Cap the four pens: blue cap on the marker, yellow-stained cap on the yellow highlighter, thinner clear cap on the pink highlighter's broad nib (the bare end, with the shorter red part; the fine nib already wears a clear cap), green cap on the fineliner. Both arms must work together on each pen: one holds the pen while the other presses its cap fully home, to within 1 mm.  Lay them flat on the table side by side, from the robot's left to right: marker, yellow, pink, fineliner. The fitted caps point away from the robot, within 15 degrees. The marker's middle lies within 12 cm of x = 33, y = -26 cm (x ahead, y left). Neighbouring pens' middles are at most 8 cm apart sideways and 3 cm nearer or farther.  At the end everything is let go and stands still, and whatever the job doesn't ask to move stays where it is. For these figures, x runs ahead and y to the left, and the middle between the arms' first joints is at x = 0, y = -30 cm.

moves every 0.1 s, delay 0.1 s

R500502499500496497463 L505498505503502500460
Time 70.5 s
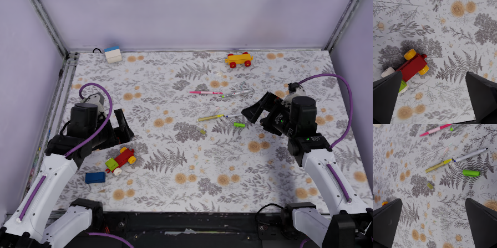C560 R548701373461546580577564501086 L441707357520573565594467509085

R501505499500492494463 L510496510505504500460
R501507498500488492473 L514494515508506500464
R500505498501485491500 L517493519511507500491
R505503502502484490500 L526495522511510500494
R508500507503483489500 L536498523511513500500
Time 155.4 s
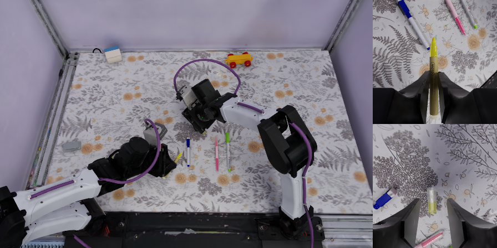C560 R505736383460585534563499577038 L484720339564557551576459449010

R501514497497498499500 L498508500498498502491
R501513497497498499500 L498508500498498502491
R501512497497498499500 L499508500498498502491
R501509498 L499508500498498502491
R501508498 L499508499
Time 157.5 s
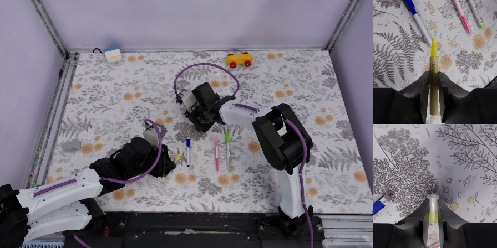C560 R504742383459585533562499579012 L483722339562559552578460453010

R499481493495505503489
R496466495496510510490
R494452498497514516490
R492448499499518521490
R492451498500520524490
R493465493499520524490
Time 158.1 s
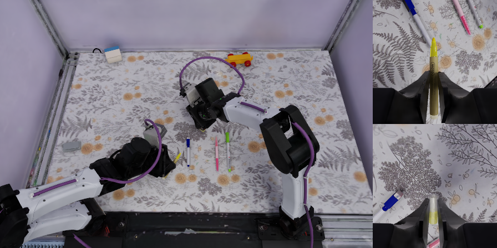C560 R504734383454582534570510571012 L483722339562559552578460452010

R492477491498520524490
R492481492498520524490
R490478495499521525490
R488473497501521526490
R487470499502521527490
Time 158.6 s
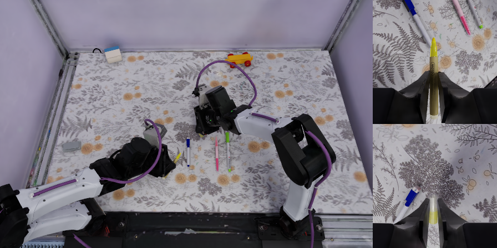C560 R504732377446573541580530552012 L483722339562559552578460452010

R488470499502521527490
R489470499502521527490
R490471500502522527490
R491471500502522526490
R490471499502522526490
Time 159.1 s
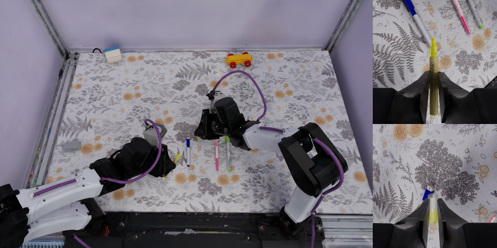C560 R503730373440562551580550533012 L483722339562559552578460452010

R491470499503522527490
R492470500503523527490
R494470500503523527490
R494469501503524527490
R495468501503524528490
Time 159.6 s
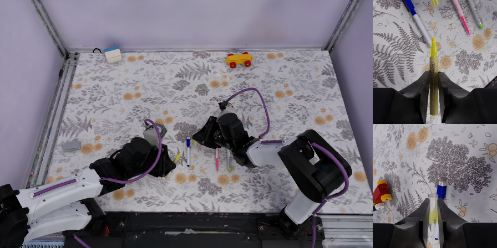C560 R502729369441551563572568513012 L483722339562559552578460452010

R497469500503524528490
R498469500503525528490
R500471500502526528490
R502473501502526528490
R502479497501525526490
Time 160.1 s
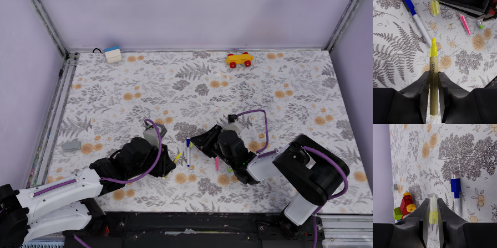C560 R501727365446539575555583496012 L483722339562559552578460452010

R502485494500523523490
R502488495500518518490
R501489497500514514490
R502490499501512511490
R501493497501509508490
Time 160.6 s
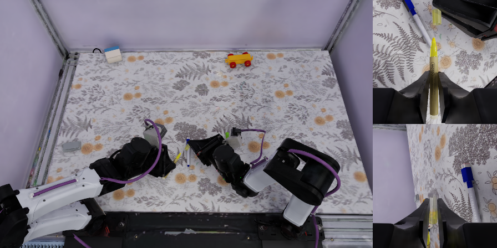C560 R499724361455530584534593485012 L483722339562559552578460452010

R499496494501506506490
R500497495501506505490
R501497495501505505490
R500497495501505504490
R500496495501504503490
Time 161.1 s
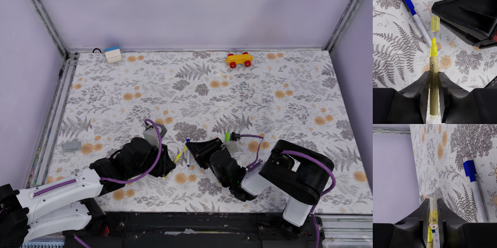C560 R497724359456528585530594484012 L483722339562559552578460452010

R501495498501504503490
R502495499501504503490
R504495501501504502490
R503495501501504502490
R503496501501503502490
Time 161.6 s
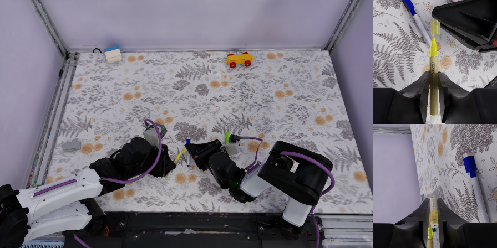C560 R496725357457528586529594484012 L483722339562559552578460452010

R503496500501503502490
R503496500501503502490
R502496500
R501496500
R501496501
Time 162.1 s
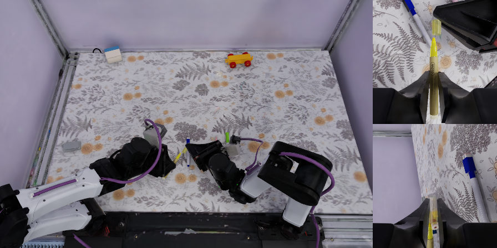C560 R497724357459527587528595483012 L483722339562559552578460452010

R500497500
R500498500
R499498500
hold
hold
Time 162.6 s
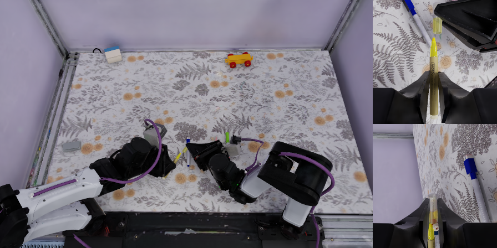C560 R497724358459527587527595484012 L483722339562559552578460452010

hold
R497498501 L500499500
R495497503500498500490 L501499499
R494497503
R493497502
R491497499
R492497499
R493497501
R493497501
R494497502
R494497502
R493497502
R494497501
R496499500
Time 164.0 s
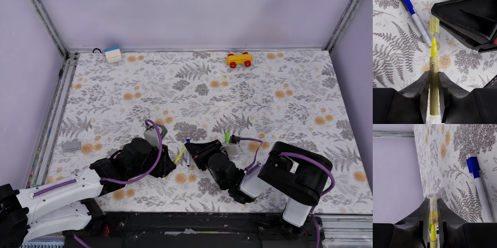C560 R496723358458526587526595484012 L484722339562559551578460452010

R498501499
R499502499
hold
hold
hold
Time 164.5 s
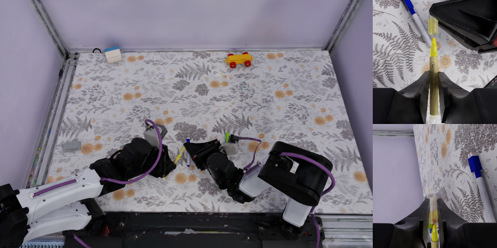C560 R495723358458527587527595484012 L484722339562559551578460452010

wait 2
R500501499
R500502498 L501499499
R501502498
R501502499
R502502500
R502502500
R502502500
R502502500
R502501501
R503502501
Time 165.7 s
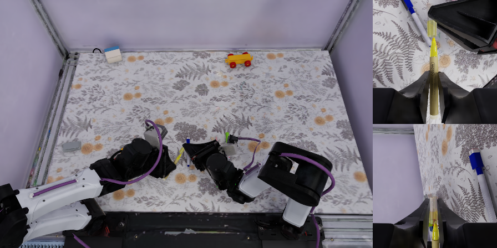C560 R495723357457527586527595484012 L484722339562559551578460452010

R503502500
R503503500
R503504500
R503504500
R503505500
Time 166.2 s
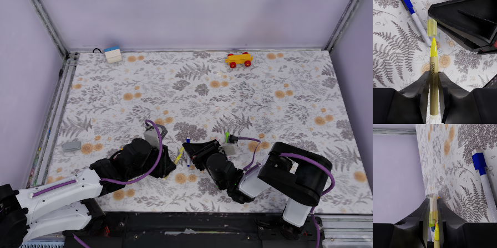C560 R494722357457526587526595485012 L484722339562559551578460452010

R503504500
R502503500
R502502500
hold
hold
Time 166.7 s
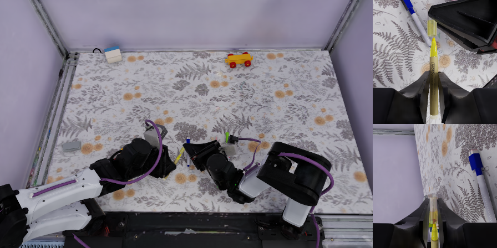C560 R495723357458526587527595484012 L484722339562559551578460452010

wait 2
R501500499 L500499500
R502500499 L501499500
R502499499
R501498500
R500497500
R500497500
R500497500
R500497500
R499497500
R499497500
R499497500
R500498500
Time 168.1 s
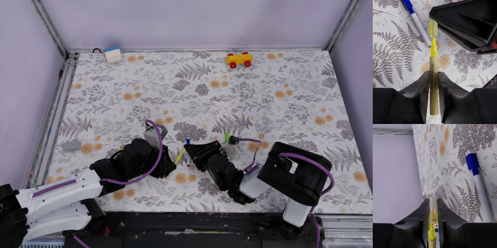C560 R496724357458527587527595484012 L484722339562559551578460452010

hold
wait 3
R499501499
R498501498500499499490
R497501497
R497500497
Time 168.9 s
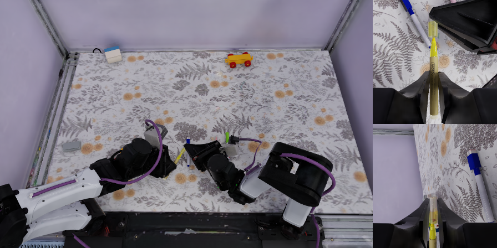C560 R496723357458527587527595484012 L484722339562559552578460452010

R497500496501499500490
R496499496
R497499497501499501490
R498499498
R498499499
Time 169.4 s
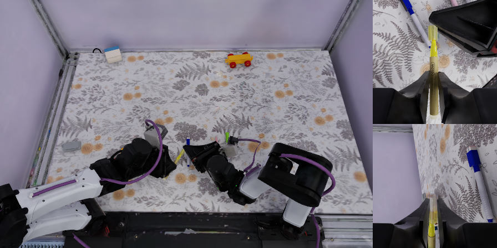C560 R495724356457527586528595485012 L484722339562559551578460452010

R498499499
R498498499
R498498499
R498499499
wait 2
R501502500
R501502500
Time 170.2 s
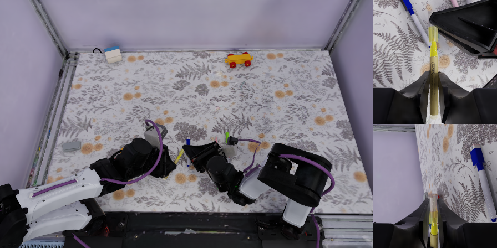C560 R494723355456525586527595486012 L484722339562559552578460452010

R501502500
R500502500
hold
hold
hold
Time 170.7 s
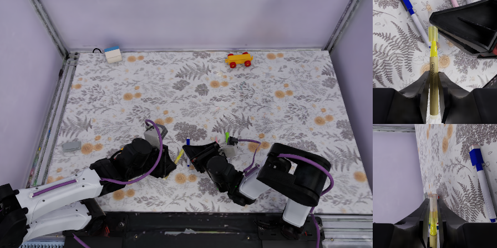C560 R494723355456525586527595486012 L484722339562559552578460452010

hold
R500500498500501499490
R501500497500503500490
R497500493499501500490 L501497502502500499491
R495501491498500500490 L502494505503500498491
R487501482497494501490 L505485511506498495491
R478499473497489502490 L508476517510496492491
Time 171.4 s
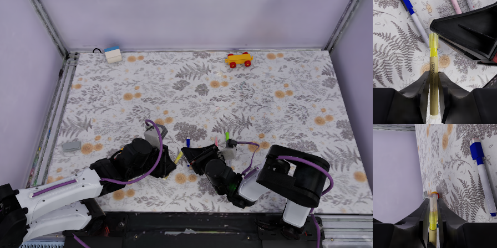C560 R493723353456525586527595486012 L484722339562559552578460452010

R479499475497489502490 L509474518510496491491
R475499472496486503490 L511467523513495489491
R471498467495482503490 L512460527515494487491
R475499472496484503490 L511463525513495489491
R477498475496486502490 L510467522512496490491
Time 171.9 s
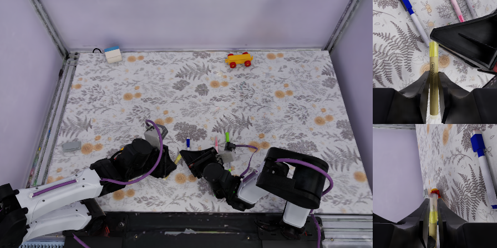C560 R492723351456525587527595486012 L484722339562559552578460452010

R482499481497490502490 L509474517509497492491
R486499486498492501490 L507479513507498493491
R489499490498494501490 L507483510506499495491
R491499494498495501490 L506486507505499496491
R491499494498495501490 L506486507505499496491
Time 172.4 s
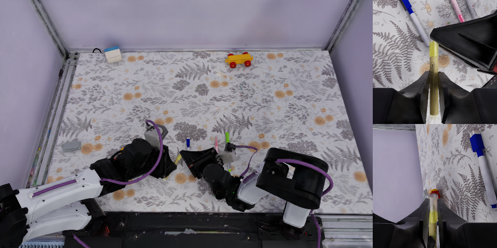C560 R492723351457525587527595486012 L484722338562559551578460452010

R493499496498496501490 L504489506504500496491
R495499497498497501490 L503492505503500497491
R497499499499499501490 L502494503502500498491
R498499501 L502496500
R500499503499501500490 L501499499501501499491
R500499504 L500500499
R500499503
R500499503
R499499502
R499499502
R499499502
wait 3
R500499502
R500499502
R500499501
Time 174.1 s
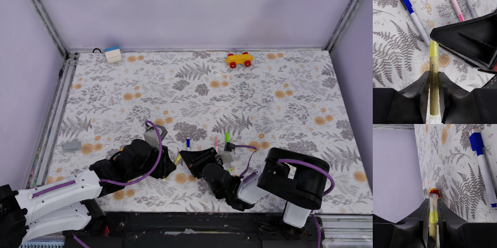C560 R492723350457526586527595485012 L484722338562559551578460452010

hold
hold
R500499501 L499502498498501502517
R500498501 L497505496497501503517
R501507498499499496490 L493501495497501504516
R501513495498497493490 L488497494497500504500
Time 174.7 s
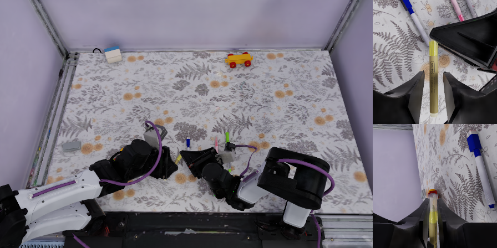C560 R492724351457527586529595484012 L484722338562559552578460452025

R502515495496494487490 L486488495498500502500
R503516496495491482490 L486480498499499501500
R506510502494489479490 L489482502499498501500
R508506507494487477490 L491488503499498502500
R511508508493486475490 L493498503498499504524
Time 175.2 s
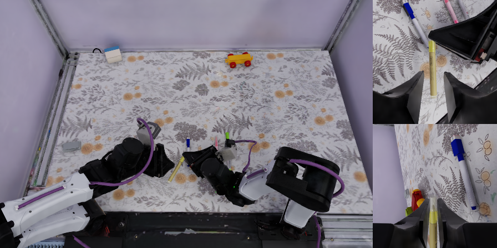C560 R494728351459537583542589481012 L481716338563555554577458452026

R512513507492486473490 L492504503497498505524
R513516505491485472490 L494503505497498504517
R513516504491485471490 L495503506497498504500
R514514505491485472490 L495503507497498504500
R514512506492485472490 L496501506498498503500
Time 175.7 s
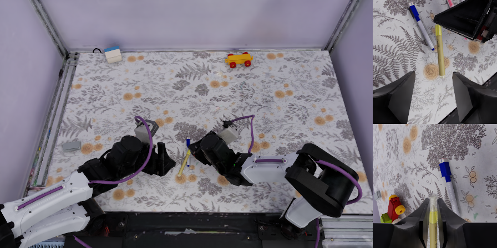C560 R500729359464556575568570480012 L480716340561556556579458455049

R514512506492485472490 L496500506499498502500
R515514507491485472490 L497499507499498502500
R516519506490485471490 L497499508499498502500
R518521506489486470490 L497500509499498502500
R518519506489486470490 L498499509499498502500
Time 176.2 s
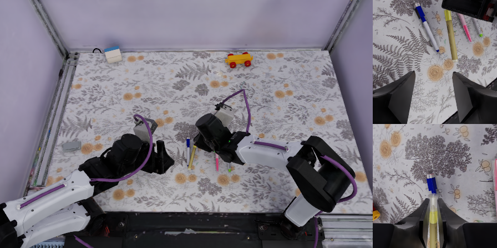C560 R504728366474571566587546485012 L478717342559557557581459458049

R517517507490487471490 L499497510500498501500
R516517508491487472490 L499497510500498501500
R515518508491488473490 L499496510500497501500
R508522507493489476490 L499496510500497501500
R501524506495490479490 L499496510500497501500
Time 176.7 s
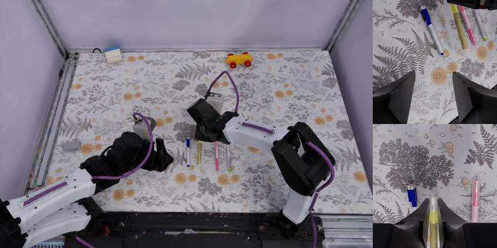C560 R507731371487582556598520493012 L478717344557558558582459460049

R500525501496493484490 L499496509500497501500
R501524498497495488490 L499496508
R503519496498497492490 L499496507
R501514496500497494490 L499496506
R499510497500497496490 L499496506
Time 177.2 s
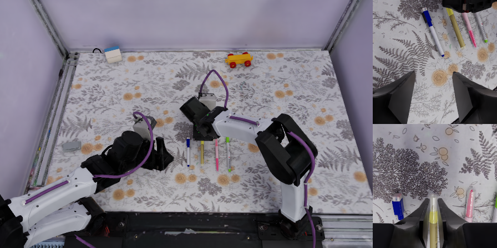C560 R509738373498586550600504498012 L478718345557558559582459461049

R499509498500498496490 L499496505
R499509498500498496490 L499497504
R499509498500498496490 L498500502
R499508498500498497490 L498503499
R498506498501498498490 L497504498
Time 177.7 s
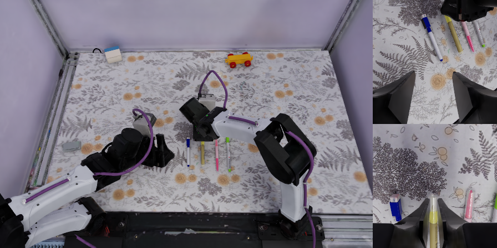C560 R509739373499586550600502499012 L478715347557557560582458461049

R501504497500499497515 L497504498
R504503496499500497515 L498502499
R507496493497500497514
R510488489494500496500
R511475487491502497500
